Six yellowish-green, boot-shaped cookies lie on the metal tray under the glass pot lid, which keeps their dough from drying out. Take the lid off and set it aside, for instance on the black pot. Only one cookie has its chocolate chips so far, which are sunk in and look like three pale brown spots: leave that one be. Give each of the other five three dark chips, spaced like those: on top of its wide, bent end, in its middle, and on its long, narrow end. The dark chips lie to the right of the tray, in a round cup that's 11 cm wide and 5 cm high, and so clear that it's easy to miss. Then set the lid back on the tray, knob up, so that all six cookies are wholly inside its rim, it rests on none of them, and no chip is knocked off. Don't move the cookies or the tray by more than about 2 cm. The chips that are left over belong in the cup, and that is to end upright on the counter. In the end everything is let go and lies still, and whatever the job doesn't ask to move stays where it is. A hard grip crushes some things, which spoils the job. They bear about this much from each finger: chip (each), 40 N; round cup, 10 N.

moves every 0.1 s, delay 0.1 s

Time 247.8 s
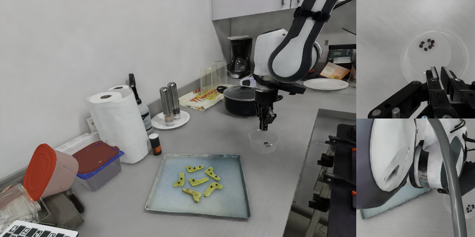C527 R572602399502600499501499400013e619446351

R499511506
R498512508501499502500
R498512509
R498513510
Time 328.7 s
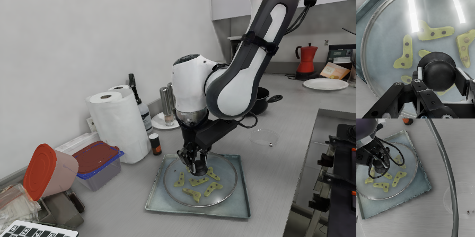C527 R504607361501600500423501436047e588463348

R495516500
R494516500
R494515500
R493514500
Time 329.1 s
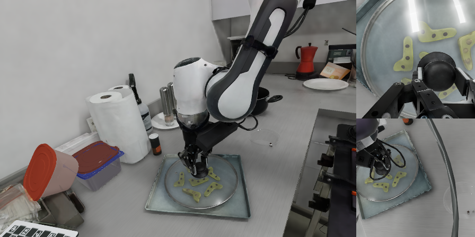C527 R504609361501600499423501437047e588464349

R493512500
R492510501
R492509501
R492509501
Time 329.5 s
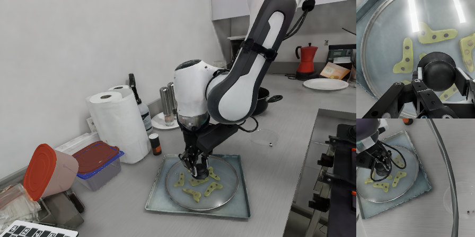C527 R504610361501600499423500437047e587465349

R492509501
R493508501
R494506501
R496504501
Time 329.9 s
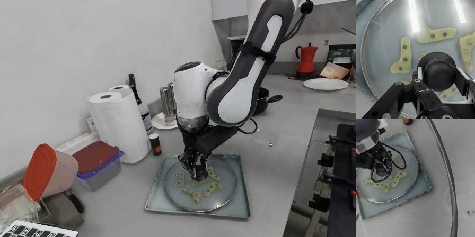C527 R503612361500600499423500436047e586466349

R498501501
hold
hold
R501500500500500500519
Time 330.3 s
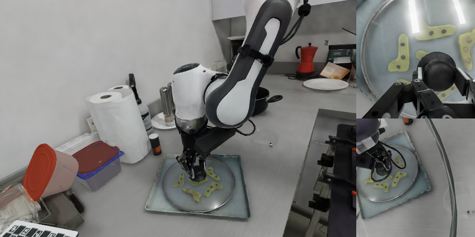C527 R502612361500600499423500436047e585467349

R501500500500500500519
R502481500500500500519
R503462499500500500514
R511442494500500499505
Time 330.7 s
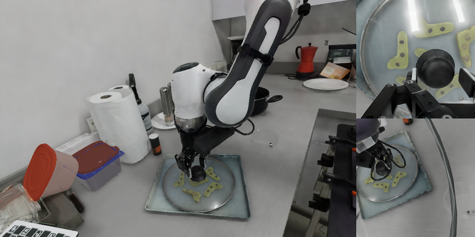C527 R500610361499600500423499436064e586466349

R521427487
R532424482498501497500
R539427479498501497500
R537450483497500496500
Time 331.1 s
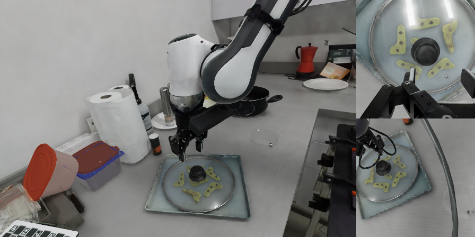C527 R500589359497600502422499437067e595456344

R533473488497499496500
R526491492497499496500
R521502494496499496500
R517505495496499497500
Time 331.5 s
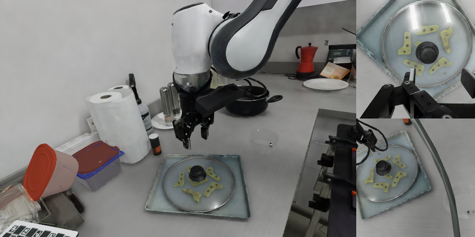C527 R504581357497600504422500437067e603450340

R515504495496499497500
R512501496497498498500
R508498497498498498500
R504497498
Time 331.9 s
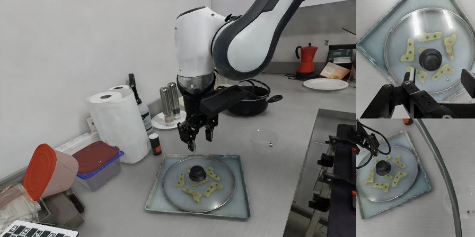C527 R508583356500600500423500437067e603450340

R501496499
R500497499
hold
hold
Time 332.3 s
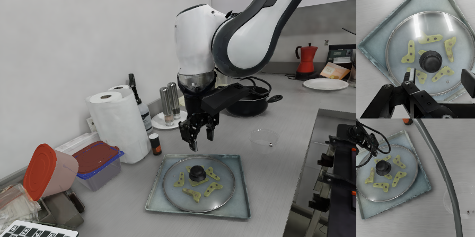C527 R508582356500600500423500436067e604449340

hold
hold
hold
hold
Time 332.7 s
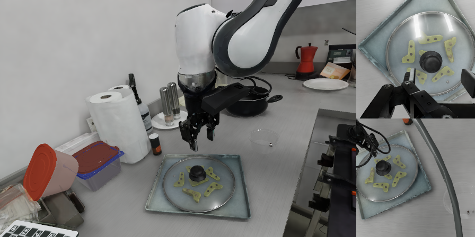C527 R508582356500600500423500436067e604449340

hold
hold
hold
hold
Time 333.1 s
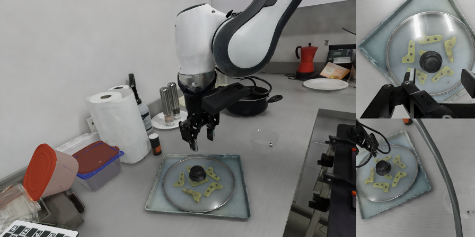C527 R508582356500600500423500436067e604449340

hold
hold
hold
hold
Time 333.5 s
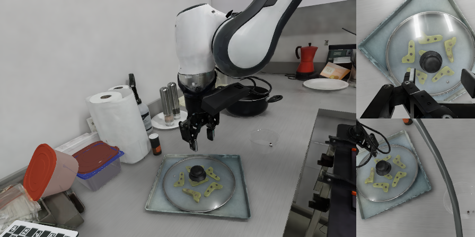C527 R508582356500600500423500436067e604449340

done
